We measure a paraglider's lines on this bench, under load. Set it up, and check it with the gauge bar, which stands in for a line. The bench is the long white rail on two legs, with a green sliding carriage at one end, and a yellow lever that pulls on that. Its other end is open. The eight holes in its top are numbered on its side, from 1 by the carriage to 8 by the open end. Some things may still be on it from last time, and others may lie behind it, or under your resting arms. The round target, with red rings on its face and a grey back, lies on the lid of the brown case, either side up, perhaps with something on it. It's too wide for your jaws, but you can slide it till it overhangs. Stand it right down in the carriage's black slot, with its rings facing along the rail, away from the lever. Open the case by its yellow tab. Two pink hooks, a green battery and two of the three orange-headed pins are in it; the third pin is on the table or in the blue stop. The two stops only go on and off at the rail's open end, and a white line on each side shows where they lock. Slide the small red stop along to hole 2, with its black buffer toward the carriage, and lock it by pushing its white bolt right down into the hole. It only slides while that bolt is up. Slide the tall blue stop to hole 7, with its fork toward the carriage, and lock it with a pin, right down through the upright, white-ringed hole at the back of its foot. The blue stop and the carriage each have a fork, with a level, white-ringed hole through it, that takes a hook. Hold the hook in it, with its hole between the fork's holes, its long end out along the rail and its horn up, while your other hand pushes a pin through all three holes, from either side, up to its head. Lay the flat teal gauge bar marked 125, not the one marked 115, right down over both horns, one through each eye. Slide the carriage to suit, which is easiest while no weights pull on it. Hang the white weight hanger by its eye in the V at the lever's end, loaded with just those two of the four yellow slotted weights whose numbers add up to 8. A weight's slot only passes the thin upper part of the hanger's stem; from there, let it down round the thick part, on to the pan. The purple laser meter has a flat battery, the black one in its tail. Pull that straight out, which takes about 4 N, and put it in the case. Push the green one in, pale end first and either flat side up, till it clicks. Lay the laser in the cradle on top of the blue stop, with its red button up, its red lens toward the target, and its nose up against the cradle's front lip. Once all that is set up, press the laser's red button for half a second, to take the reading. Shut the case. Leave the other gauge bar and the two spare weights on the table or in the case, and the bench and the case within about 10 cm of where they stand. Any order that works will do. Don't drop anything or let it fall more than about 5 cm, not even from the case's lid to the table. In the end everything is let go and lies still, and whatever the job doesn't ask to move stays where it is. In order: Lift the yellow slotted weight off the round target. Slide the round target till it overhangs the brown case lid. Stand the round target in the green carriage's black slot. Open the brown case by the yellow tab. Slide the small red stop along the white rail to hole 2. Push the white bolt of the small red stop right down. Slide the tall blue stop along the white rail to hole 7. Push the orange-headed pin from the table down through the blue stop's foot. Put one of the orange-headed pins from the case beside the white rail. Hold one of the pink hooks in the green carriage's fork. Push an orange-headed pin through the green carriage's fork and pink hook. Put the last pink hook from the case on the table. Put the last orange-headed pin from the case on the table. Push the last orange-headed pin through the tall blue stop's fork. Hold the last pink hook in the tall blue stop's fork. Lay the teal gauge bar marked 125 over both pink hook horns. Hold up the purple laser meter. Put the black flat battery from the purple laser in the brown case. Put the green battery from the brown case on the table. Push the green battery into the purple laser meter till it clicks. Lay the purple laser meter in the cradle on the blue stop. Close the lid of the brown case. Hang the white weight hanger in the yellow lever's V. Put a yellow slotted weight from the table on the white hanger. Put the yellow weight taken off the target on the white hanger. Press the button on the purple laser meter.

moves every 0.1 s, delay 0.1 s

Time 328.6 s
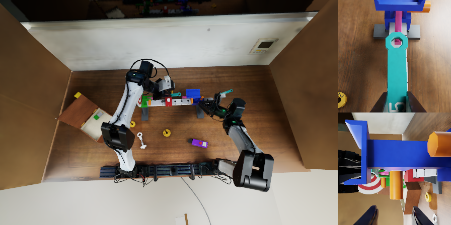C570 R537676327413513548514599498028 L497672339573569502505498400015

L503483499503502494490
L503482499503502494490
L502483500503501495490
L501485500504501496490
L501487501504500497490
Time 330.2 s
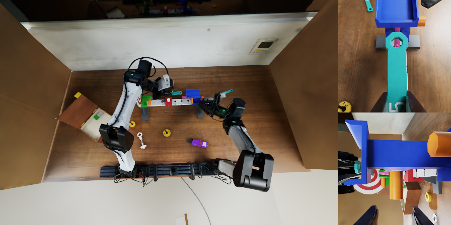C570 R537676327413513548514599498028 L498667338577564503503502400015

L504509499498499502490
L503513499497499502490
L502514499496499502490
L502515496495499503490
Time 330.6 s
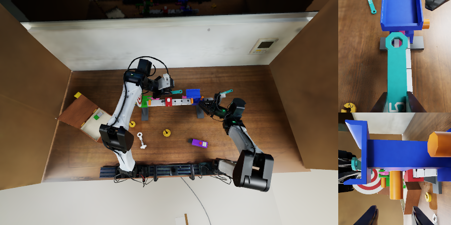C570 R537676327413513548514599498028 L498666340577564505503504400015

L502515496495499503490
L502515496495499503490
L502515495495500503490
L502515495495500503490
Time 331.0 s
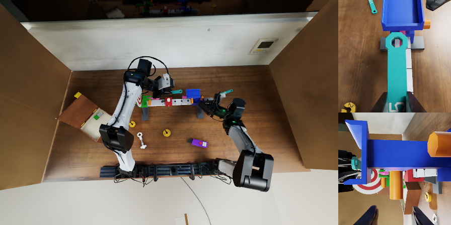C570 R537676327413513548514599498028 L498667340577564505504503400015

L502513496496500502490
L502510497497500502490
L501506499
L500503500
